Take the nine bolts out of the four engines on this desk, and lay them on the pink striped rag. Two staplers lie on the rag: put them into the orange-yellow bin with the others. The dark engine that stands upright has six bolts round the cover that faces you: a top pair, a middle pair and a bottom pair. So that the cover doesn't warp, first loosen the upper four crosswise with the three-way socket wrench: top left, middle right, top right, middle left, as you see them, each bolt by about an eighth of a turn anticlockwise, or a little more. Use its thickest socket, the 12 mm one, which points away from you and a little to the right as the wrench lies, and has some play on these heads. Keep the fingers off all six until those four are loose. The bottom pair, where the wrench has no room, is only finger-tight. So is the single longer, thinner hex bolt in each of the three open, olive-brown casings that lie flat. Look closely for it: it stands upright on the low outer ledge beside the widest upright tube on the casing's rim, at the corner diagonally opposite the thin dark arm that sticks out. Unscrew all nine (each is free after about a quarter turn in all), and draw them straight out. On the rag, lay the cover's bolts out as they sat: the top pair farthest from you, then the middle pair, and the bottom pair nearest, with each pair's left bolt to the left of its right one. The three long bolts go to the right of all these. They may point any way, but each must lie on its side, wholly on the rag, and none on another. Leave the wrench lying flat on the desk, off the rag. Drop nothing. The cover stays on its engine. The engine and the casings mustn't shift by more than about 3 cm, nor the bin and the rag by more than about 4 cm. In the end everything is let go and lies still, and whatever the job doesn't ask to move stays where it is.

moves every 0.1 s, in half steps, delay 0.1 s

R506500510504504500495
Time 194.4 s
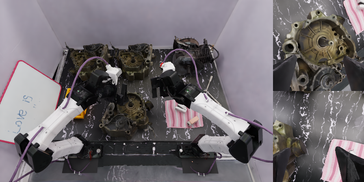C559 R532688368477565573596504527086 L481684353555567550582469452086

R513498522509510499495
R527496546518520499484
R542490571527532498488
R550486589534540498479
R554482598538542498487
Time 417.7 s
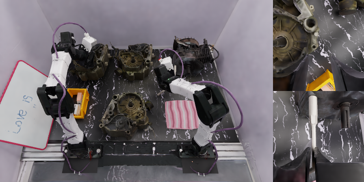C559 R560712402543549576584447487008 L435688411543574552577500436040

R502504464495494508493
R503498461493494509493
R505494457492496507493
R510488454491496505493
R514484452491498501493
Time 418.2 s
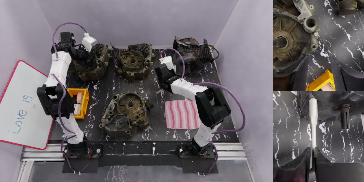C559 R559710403539549578586451487008 L435688411543574552577500436040

R518474452489498497493
R522468450486500496493
R524476451485500495493
R524484451484502493493
R529496450483502491493
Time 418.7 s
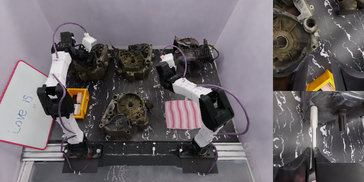C559 R557704403535548580589456487008 L435688411543574552577500436040

R532504451481504488493
R530516452481502488493
R525542448472498489493
R522562447467496487493
R523568449466496485493
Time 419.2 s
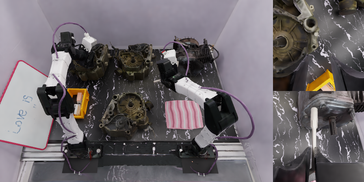C559 R558696403537542583589458481008 L435688411543574552577500436040

R518568452466496485493
R514552461471496490493
R508532474480496493493
R504522484486498496493
R502516487489498497493
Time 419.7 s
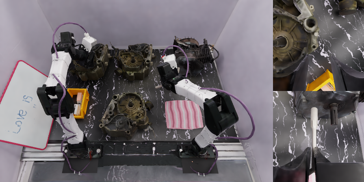C559 R561703398539550578587452488008 L435688411543574552577500436040

R502508492494500497493
R502504496
hold
R500498504
R500498504
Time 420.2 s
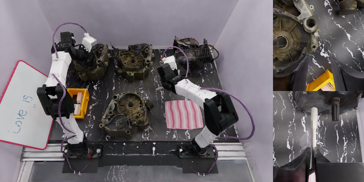C559 R561704396539552576586450490008 L435688411543574552577500436040

R500498504
R500498504
R500498504
R499498503
R499498503
R499498503
R499494491
R499490479
R520470456506504503493
R542448433513506506493
R578424416519510509493
R601406419526514513493
R609430438527516514493
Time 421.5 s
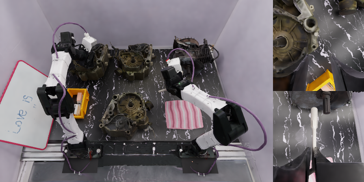C559 R568695387538547580589458483008 L435688411543574552577500436040

R609466452522514513493
R594502463515508510493
R554514482509500507493
R545518497515496510493
R545520509522494513493
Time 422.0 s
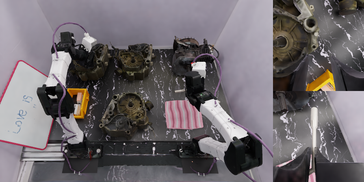C559 R588691378546540579588466466008 L435688411543574552577500436040

R558532512525496515493
R547520512522496513493
R539514526526492513493
R535512535530490512493
R548522539533492513493
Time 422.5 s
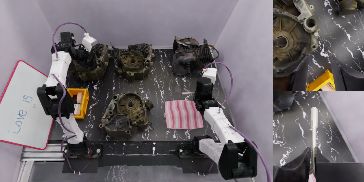C559 R601699377548537579587476458008 L435688411543574552577500436040

R538516533527492510493
R532516546528490509493
R531514556531488509493
R541520562534490510493
R534514550530492508493
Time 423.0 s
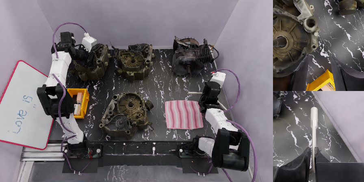C559 R614709380551534579586485451008 L435688411543574552577500436040

R530508554534492506493
R529500562538490505493
R540508567539492507493
R534526554535494507493
R519522547533492504493
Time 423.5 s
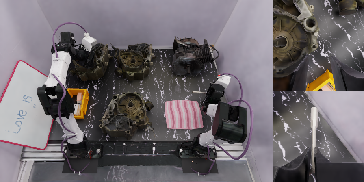C559 R624722386553533578584493446008 L435688411543574552577500436040

R499494542532488500493
R491490536530488499493
R489490528526488496493
R489498521522488498493
R486506515516488500493
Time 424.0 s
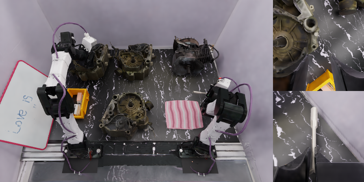C559 R626728390553528580584497446008 L435688411543574552577500436040

R487502513513488499493
R486504511510490501493
R486506511508490502493
R485502509508490502493
R485504509506490503493
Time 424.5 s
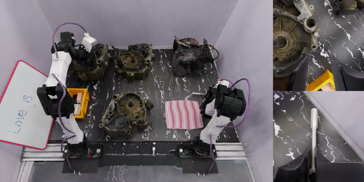C559 R626731390553526581584498446008 L435688411543574552577500436040

R485508509505490504493
R485506509505490504493
R485510509505490504493
R485512509503490505493
R486510508503490505493
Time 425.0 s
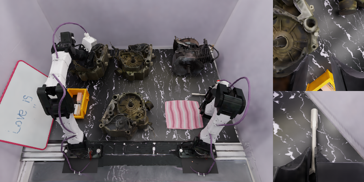C559 R626732390553526581584498446008 L435688411543574552577500436040

R485508506503490505493
R485508506503490505493
R485508506501490506493
R485508506501490506493
R485508506500490504493
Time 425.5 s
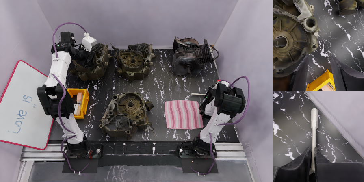C559 R626732390553526581584498446008 L435688411543574552577500436040

R485508506500490504493
R485508506500490504493
R485508506500490504493
R484508505499492503493
R486508504499494503493
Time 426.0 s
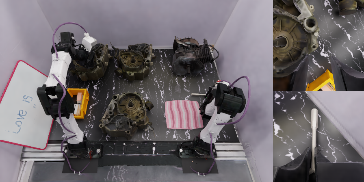C559 R626732391551525582585500447008 L435688411543574552577500436040

R489506502
R489506502
R489506502
R491506501
R491506501
R491506501
R491506501
R495506499
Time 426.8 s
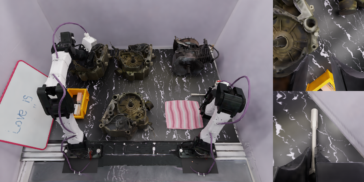C559 R625732391550525583586501449008 L435688411543574552577500436040

R496506498
R500504496
R501504495
R501504495
R501504495
R501504495
R501504495
R501504495
R502504496
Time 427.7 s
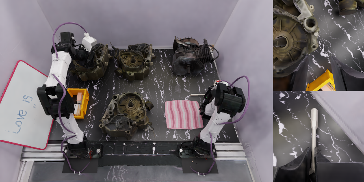C559 R624732391548525584586501450008 L435688411543574552577500436040

R504504495
R504504495497502499517
R502504496497502499517
R504504495497502499516
R515502491497506499500
R517502490497508499500
R515502491497506499500
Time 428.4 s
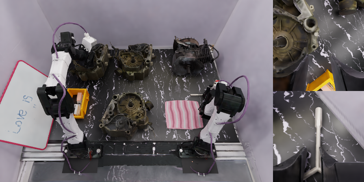C559 R623732392546525585588502452024 L435688411543574552577500436040

R514502492497506499500
R512502493
R512502493
R510490494
R509480495
R502448499
R493416509503498498500
R464388533510486501500
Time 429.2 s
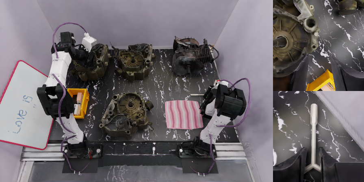C559 R624731389548532582587500450024 L435688411543574552577500436040

R436376557516476504500
R409386577515466510500
R388392590517458513500
R382394591516454516500
R380388587519454517500
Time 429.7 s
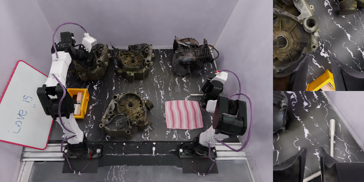C559 R611716397534532589593506463024 L435688411543574552577500436040

R411404569519464512500
R409398570522464513500
R403392571522464513500
R416398566524468509500
R430400567526474508500
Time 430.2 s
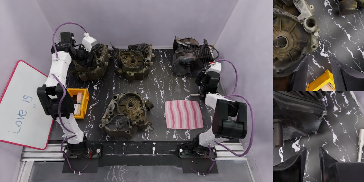C559 R597707406515534593597514480024 L435688411543574552577500436040

R454422555524480505500
R464428556521484504500
R463428559523484503500
R464434556523486503500
R464438549523486503500
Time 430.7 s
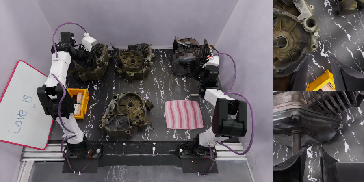C559 R594703411510533594597516484024 L435688411543574552577500436040

R468440549522488501500
R472440551522488501500
R474438555522490501500
R474440550522490501500
R474440543523490500500
